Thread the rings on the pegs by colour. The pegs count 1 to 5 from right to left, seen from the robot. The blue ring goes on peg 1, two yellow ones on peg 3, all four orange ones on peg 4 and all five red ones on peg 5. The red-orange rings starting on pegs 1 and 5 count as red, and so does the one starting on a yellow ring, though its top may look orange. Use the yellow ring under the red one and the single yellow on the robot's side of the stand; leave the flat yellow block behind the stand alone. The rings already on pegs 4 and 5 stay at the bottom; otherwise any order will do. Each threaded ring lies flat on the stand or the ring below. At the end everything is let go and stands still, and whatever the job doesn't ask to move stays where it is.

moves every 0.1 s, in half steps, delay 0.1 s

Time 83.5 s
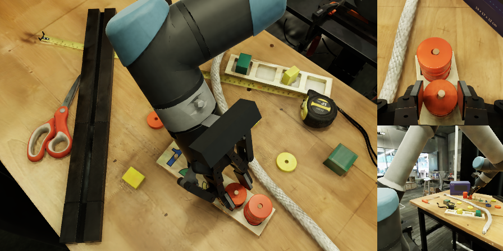C564 R518624281544579457430500429033

R500506500
R500506500
R500506500
R500506500
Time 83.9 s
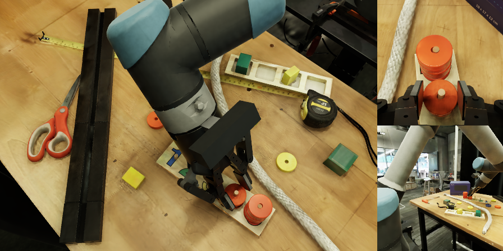C564 R518625281544579457430500429033

R500506500
R500506500
R500504500
hold
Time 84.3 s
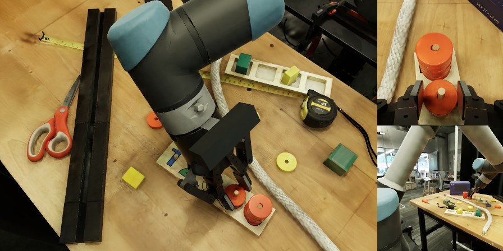C564 R518626281544579457430500429033

hold
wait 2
R500500500500500500514
R500500500500500500513
R500500500500500500513
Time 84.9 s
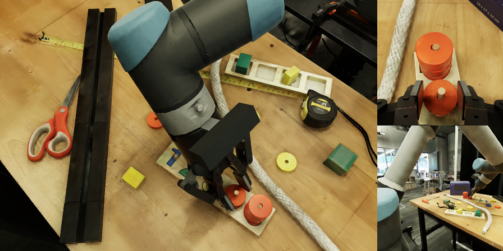C564 R518626281544579457430500429037

hold
R500488500
R500478500
R500462500
